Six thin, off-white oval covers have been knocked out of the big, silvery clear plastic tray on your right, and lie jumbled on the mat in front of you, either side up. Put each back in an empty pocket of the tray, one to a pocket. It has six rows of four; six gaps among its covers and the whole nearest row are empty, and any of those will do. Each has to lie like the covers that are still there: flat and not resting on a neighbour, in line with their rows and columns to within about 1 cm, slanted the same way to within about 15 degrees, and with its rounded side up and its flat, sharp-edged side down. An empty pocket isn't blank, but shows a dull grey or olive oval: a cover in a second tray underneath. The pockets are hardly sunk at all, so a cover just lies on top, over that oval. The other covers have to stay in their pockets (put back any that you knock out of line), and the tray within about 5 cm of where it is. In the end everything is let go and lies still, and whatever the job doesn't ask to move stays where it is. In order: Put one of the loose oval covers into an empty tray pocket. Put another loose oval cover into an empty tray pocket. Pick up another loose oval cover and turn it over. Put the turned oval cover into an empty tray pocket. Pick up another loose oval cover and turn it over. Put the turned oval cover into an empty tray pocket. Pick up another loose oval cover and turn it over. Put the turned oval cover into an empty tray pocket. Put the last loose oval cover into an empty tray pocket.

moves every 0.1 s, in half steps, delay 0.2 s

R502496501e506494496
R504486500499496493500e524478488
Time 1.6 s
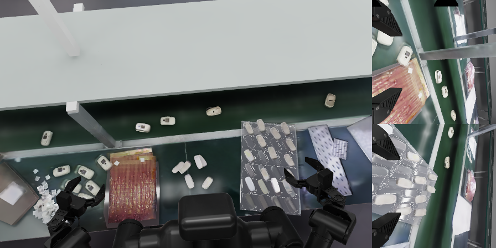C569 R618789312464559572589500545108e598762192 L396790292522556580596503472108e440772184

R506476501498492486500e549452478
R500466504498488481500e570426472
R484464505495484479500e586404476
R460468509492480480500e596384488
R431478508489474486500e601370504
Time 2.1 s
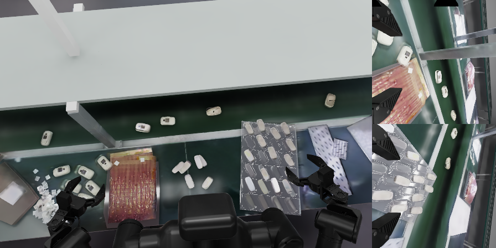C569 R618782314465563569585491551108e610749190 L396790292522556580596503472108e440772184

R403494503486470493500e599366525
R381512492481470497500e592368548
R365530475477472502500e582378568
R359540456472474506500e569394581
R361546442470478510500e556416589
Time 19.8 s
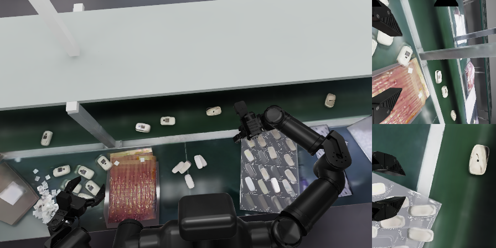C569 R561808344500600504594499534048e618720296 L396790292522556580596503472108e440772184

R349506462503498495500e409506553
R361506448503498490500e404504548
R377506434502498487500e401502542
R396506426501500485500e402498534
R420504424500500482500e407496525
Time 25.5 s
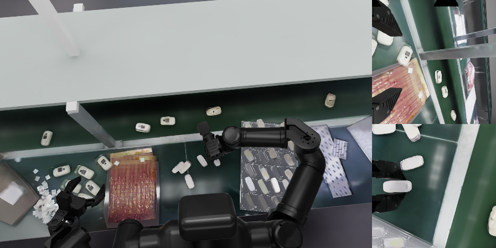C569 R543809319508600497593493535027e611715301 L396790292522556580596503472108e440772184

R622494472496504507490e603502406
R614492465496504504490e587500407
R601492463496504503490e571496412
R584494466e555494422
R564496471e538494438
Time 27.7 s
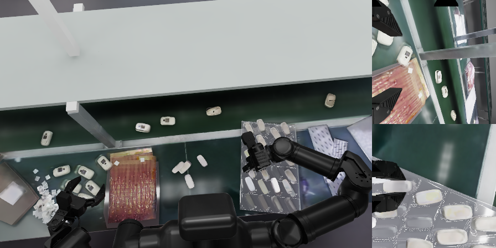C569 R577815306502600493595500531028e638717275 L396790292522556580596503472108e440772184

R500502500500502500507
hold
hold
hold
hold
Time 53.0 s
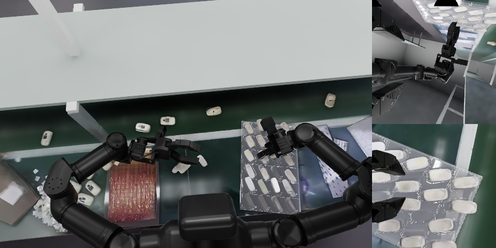C569 R595805323500600500595500532051e640713269 L516743307598496481501404527092e394726270

hold
L504506497503504504500e504500506
L513526487506510510500e512502517
L525552472512518520500e521502529
L531578460516526530500e531504540
L531598455523532538500e543504548
L525616459529536544500e553504556
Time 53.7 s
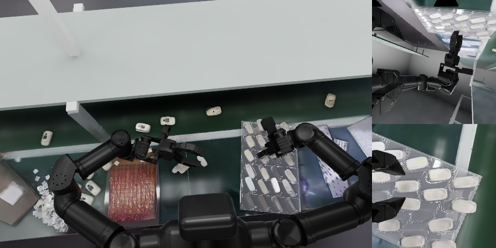C569 R596805323500600500595500532051e640713269 L520754301594512469518403518092e399726276

L517624466534538548500e563502558
L506632479539540551500e571502560
L495630497544540551500e579500557
L488620519548540551500e585500554
L483606538549538549500e588498548
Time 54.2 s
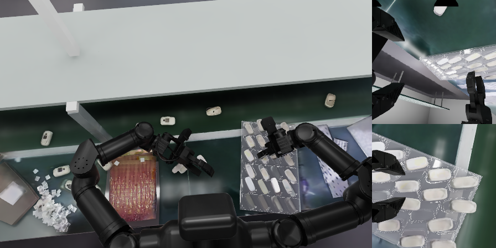C569 R596805323500600500595500532051e640713269 L522792294556569454561428467092e417727291

L486588555551534546500e587496541
L486568569551530541500e582494532
L490546573546528537500e579494526
L495528572542524532500e571494520
L502514564537518525500e558494513
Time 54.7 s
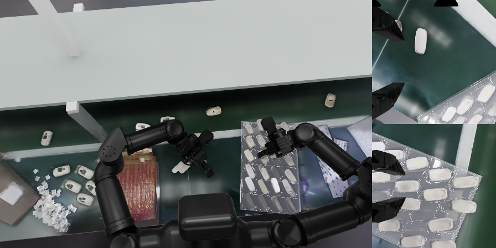C569 R596805323500600500595500532051e640713269 L518811308515597480565475428092e435726299

L503506548528514516500e541496507
L501502530515508510500e522498504
L501498512505502503500e508500502
L500498504
hold
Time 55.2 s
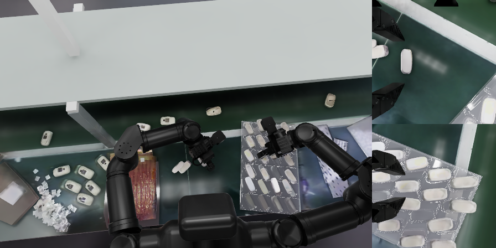C569 R596805323500600500595500532051e640713269 L518813318500600500558500419092e446726302

hold
hold
L500512500500500500495
L500522500500502500495
L499528497497502501492
L502528496498502499493
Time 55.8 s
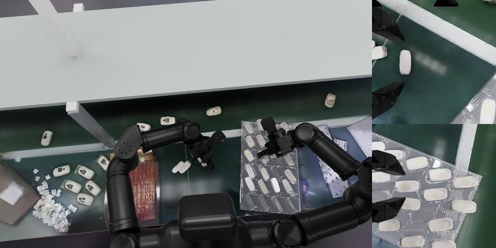C569 R596805323500600500595500532051e640713269 L518815319500600501558501418089e446727302

L501528498
L500526496
L499516497e504496502
L501510498e505492503
L498508504
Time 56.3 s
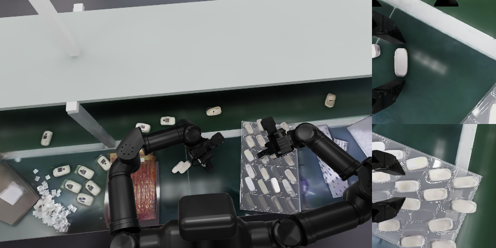C569 R596805323500600500595500532051e640713269 L518822318501600499557499418082e447730301

L500506500
L500504500
L500504500499500502495
L498502499499500502495
L499502497500500500492
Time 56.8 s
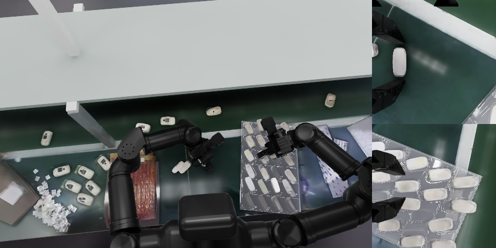C569 R596805323500600500595500532051e640713269 L518823319500600500557500418081e447730301

L498500499500500500492
L500500500500500500492
L498502499500500500492
L499502497500500500492
L499504497499500502492
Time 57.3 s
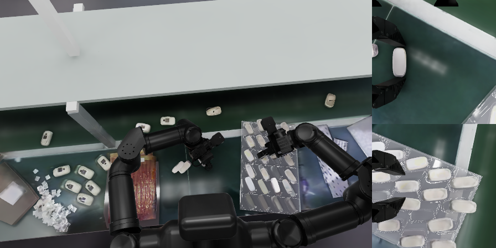C569 R596805323500600500595500532051e640713269 L518822319501600500557500418071e447730301

L499504497499500502492
L497506496499500502492
L496506496500500500492
L496506496500500500495
L496508496499500502495
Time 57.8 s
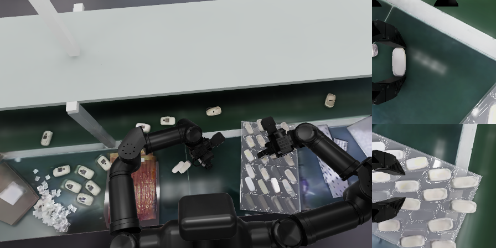C569 R596805323500600500595500532051e640713269 L519822319501600501557500418066e448729301

L496500496499500502506
L496492496
L496482498
L498474504
L498474504
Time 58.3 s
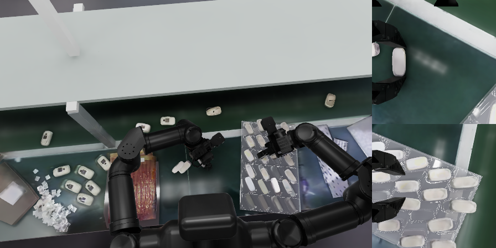C569 R596805323500600500595500532051e640713269 L518820318500600500557500418066e447728301

L499474502
L499474502
L499474502
L499484502
L499494502
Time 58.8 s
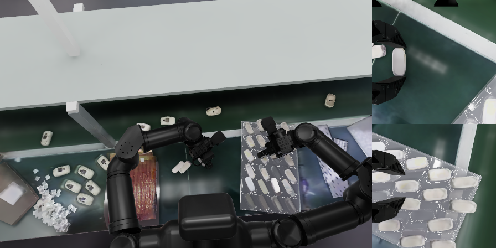C569 R596805323500600500595500532051e640713269 L518814318500600500557500418066e446725302

hold
hold
L498500495496498498500e496500500
L500500478488494492500e483504498
L505496455475488483500e465508494
L510488436465482476500e450514488
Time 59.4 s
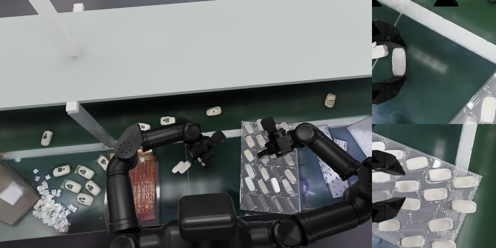C569 R596805323500600500595500532051e640713269 L518813317503600496559496419066e443724301

L516476428458476468500e437516482
L523458422451472460500e427518477
L526436430448468456500e420518469
L529414443445464453500e417518461
L526394462446460448500e412516452
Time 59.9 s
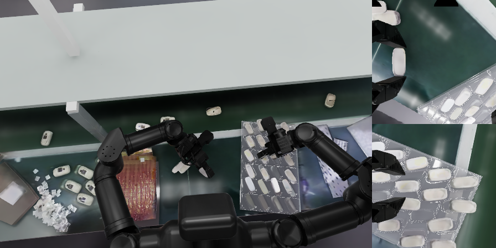C569 R596805323500600500595500532051e640713269 L523804298538584462565447446066e427727296

L519380485451458446500e412512444
L505370507455458446500e416510440
L494366526458458445500e424506437
L480374544462458450500e431504436
L468386551469460455500e441502439
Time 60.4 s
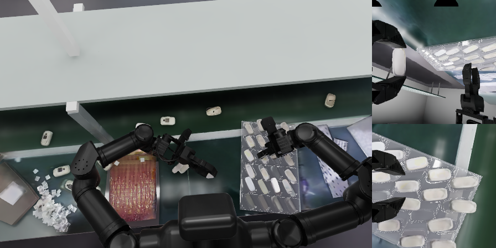C569 R596805323500600500595500532051e640713269 L526767297588527460531405506066e406730281

L461402552475464461500e450498444
L461422546480470468500e462498452
L469444536488478476500e473498464
L479468521494486486500e484498479
L492486507496494494500e494500490
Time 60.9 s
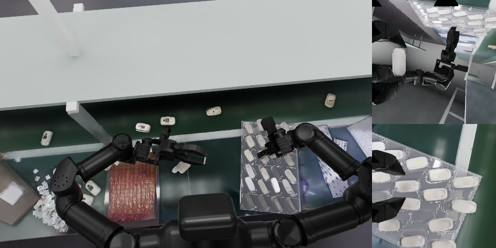C569 R596805323500600500595500532051e640713270 L518747308598494483499404528066e395730271

hold
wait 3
R497502501e501500498
R489506504503502504500e503500495
R480512508507506508500e506500487
R472518511511508514500e508500479
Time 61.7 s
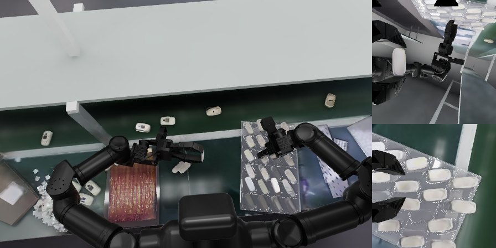C569 R594805324499600501595501531051e641713269 L517745309599491486496404529066e393730268

R463520515512508520500e510500476
R453516521517506524500e511498474
R443508529522504527500e510498471
R431496535527500531500e511498470
R418480535529494537500e510498467
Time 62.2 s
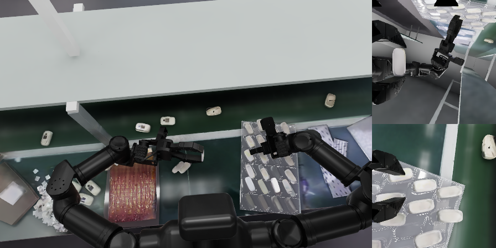C569 R580808332476595520594518528051e643713263 L517745309599491486495404529066e393730268

R408464528531490540500e511498465
R399442519534484544500e510498462
R393422504536478545500e509500460
R390404487537472543500e508500462
R391388468538468544500e508500462
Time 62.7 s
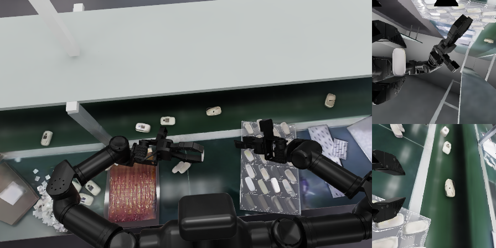C569 R553792339438568540576540551051e645713254 L517745309599491486495404529066e394730268

R398376449538466544500e506500461
R408376429536464540500e505498464
R421380416533462537500e503498468
R437392410529464532500e504500470
R452408413525470526500e502500474
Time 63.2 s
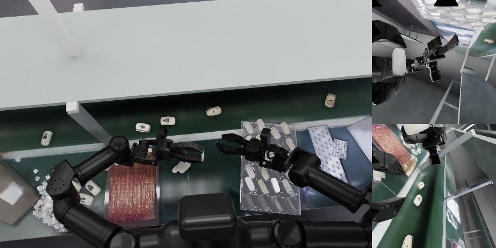C569 R529760323408526529537538584051e647713246 L517745309599491486495404529066e394730268

R464424424523476521500e502500479
R479444440517482515500e502500483
R489470463507488508500e501500489
R496490485e500500496
R500498496
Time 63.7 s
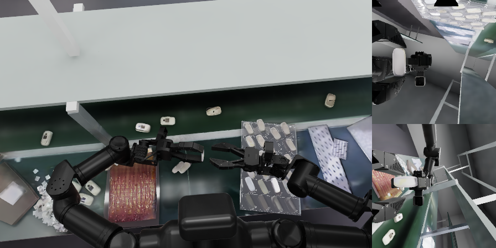C569 R522745308401509514516529594051e647713242 L517745309599491486495404529066e394730268

hold
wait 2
R496500498 L504500500
R491502500 L509500500
R487502498 L512500499
R487500498 L510500498
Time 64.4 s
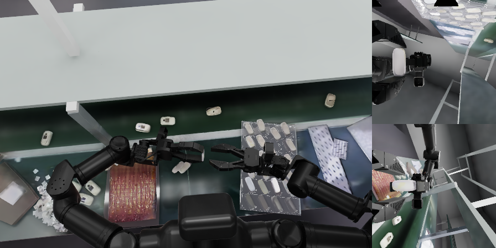C569 R521745308401509514516529594051e647713242 L518745309599491486495404529066e394730269

R492500498 L506500496
R494500499 L505502498
R492500498 L505502498
R490500497 L508502497
R489500499 L508500497
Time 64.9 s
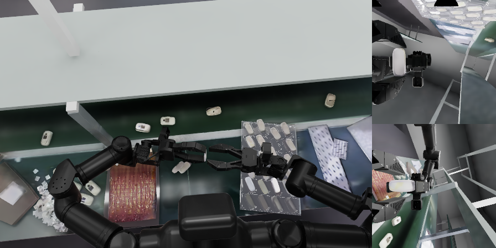C569 R519745308401509514516529594051e647713244 L520745309599491486495404529066e394731269

R489502499 L508500497
R492502498 L505502498
R496500498497500501467
R498500499497500501467 Le500490504
R498500499500500500475 Le500490504
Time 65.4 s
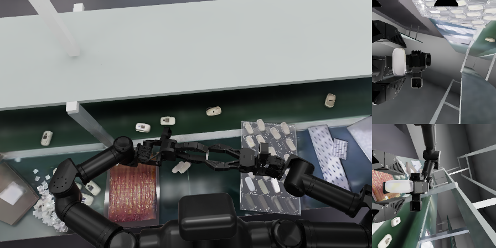C569 R517745308401509514516529594036e647713246 L521744309599490486495404529066e395730270

R498500499500500500491
R498500499500500500491
R498500499500500500491
L500502500500500500514
L500502500500500500508
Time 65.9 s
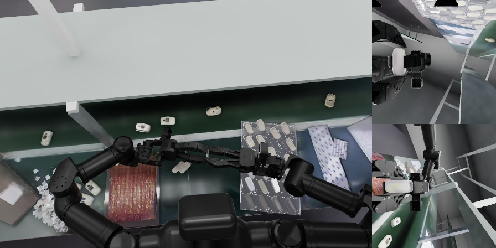C569 R517745308401509515517529594028e647713246 L521744309599491486495404529066e395730270

L500500500500500500505
hold
hold
hold
R504500500 L497500501500500500514
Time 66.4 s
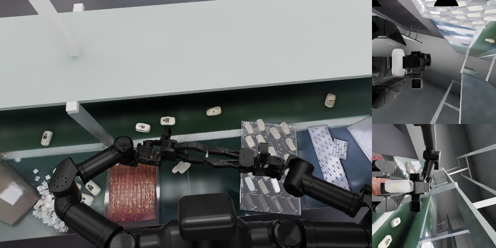C569 R517745308401509514516529594028e647713246 L522745308599491486495404529074e395730270

R509500500 L493500501500500500514
R512500499 L490500502500500500511
R512502499 L489502504500500500505
R509500500 L492502503
R504500500 L495502502
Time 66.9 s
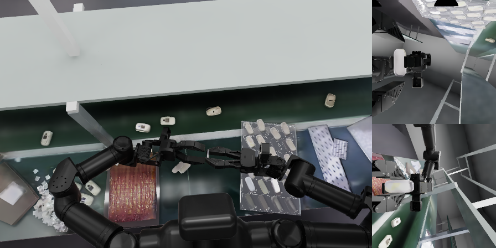C569 R518745307401509514516529594028e647713245 L520745308599491486495404529088e395729270

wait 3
R503502504e500500500
R503510513495506497490e500500500
R504522524489514495490e500500500
R505532530484518492490e500500500
R511544532479522489490e499500502
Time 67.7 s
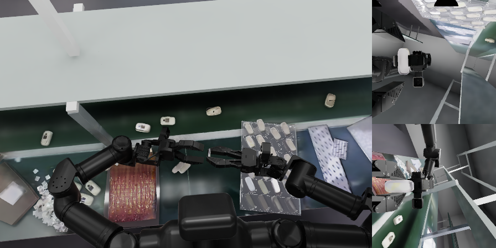C569 R520747310403512519522532592028e647713244 L520745309599491486495404529088e394729270

R515556532475526487490e499500502
R520570528471528483490e499500502
R527584518466528478490e501500503
R532590507466528474490e501500503
R541598494465528471490e500500504
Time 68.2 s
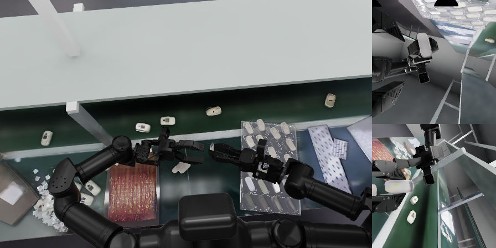C569 R526767319415536539553549569028e647713244 L520745309599491486495404529088e394729270

R547602474464524469490e501500503
R554604455462522463490e501500503
R560598438463518461490e500502504
R563586424464514460490e501500503
R567576415465510458490e500502504
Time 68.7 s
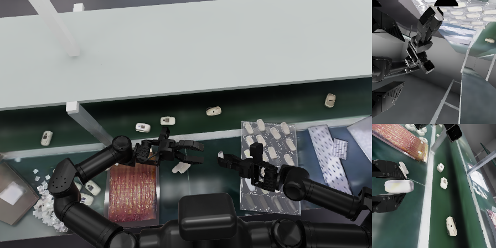C569 R542793309443574537581544538028e647713245 L520745309599491486495404529088e394729270

R567560411469504460490e500502504
R570546410472500462490e499500502
R567532411474498462490e499500502
R564520416478494464490e501500503
R559510427480492468490e501500503
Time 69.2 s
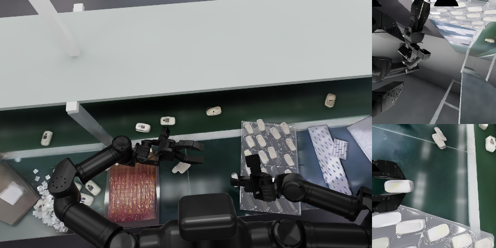C569 R559807288474595517594521526028e647713245 L520745309599491486495404529088e394729270

R554504437484492474490e499500502
R544498448487490478490e500500500
R537496458489492481490e499500502
R524494474495494488490e500500500
R514496485496496494490e500500500
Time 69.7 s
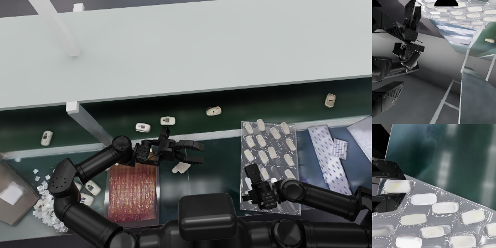C569 R573808272497600502595502531028e647713245 L520745309599491486495404529088e394729270

R505498494e500500500
hold
hold
hold
hold
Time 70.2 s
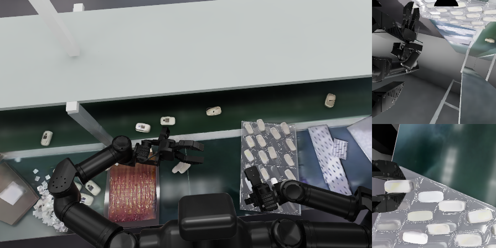C569 R575807270500600500594500533028e647713246 L520745309599491486495404529088e394729270

R500512500
R497522501
R495526497
R496526496
R497526496
R500526496
R500516496
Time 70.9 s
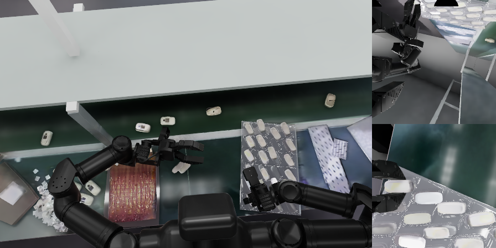C569 R574813271500600501594500533028e646714249 L520745309599491486495404529088e394729270

R500510496
R498508499
R498506499500500500514
R499502497500500500510
R501502498500500500508
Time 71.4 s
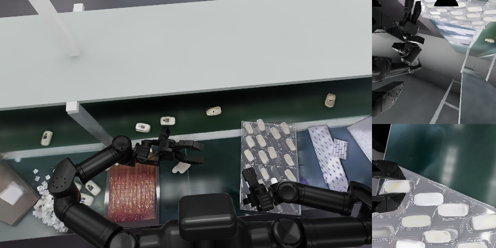C569 R574815271500600500594500533029e646715251 L520745309599491486495404529088e394729270

hold
hold
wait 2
R500490500
R500478500
R500472504500500500515
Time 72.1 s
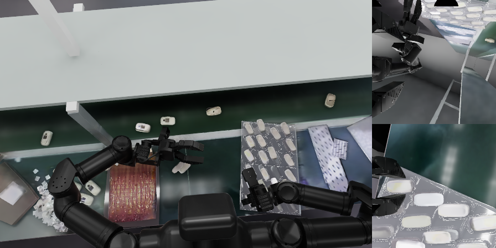C569 R574815270500600500594500533037e646715250 L520745309599491486495404529088e394729270

R499472506502500501515
R499472506503500499511
R500472504
R499474506
R501474507
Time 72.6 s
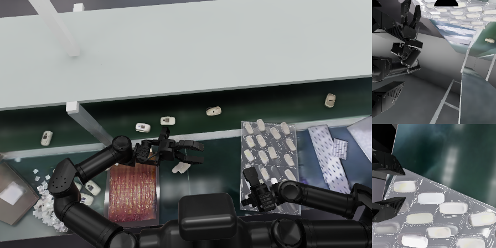C569 R574808270500600499594500533051e646714248 L520745309599491486495404529088e394729270

R500484504
R500494504
R501498503
R501498503
R500498504
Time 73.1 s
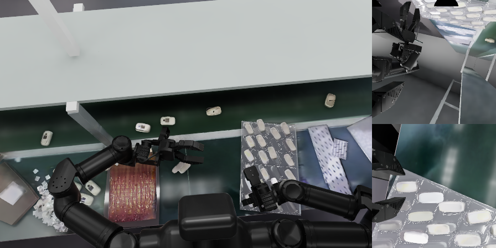C569 R574805270500600500594500533051e647713246 L520745309599491486495404529088e394729270

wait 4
L504504502501500503500e500498500
L510518507502498510500e502500501
L517536515503494517500e501500503
L523550521504492524500e504502504
L526568524503492530500e505504507
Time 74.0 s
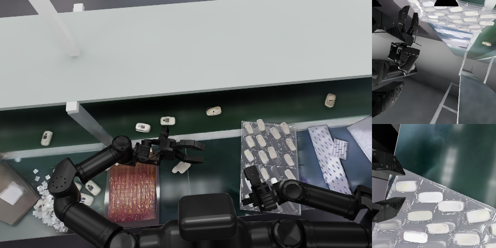C569 R574805271500600500594500533051e647713246 L522751312599501489504404527088e395729270

L523578530503490535500e507504508
L516590535502488541500e507504508
L506596537497486546500e507504508
L495598533494484548500e509504509
L480600526492484552500e509504509
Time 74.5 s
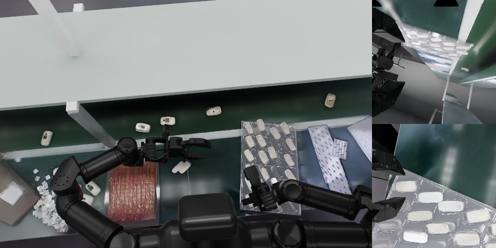C569 R574805271500600500594500533051e647713247 L525772320594534499533410528088e396730272

L466598519487484554500e509506509
L455592509483484552500e511506510
L445584497481484551500e511506510
L437574484479484550500e509506509
L431560472477484546500e509506509
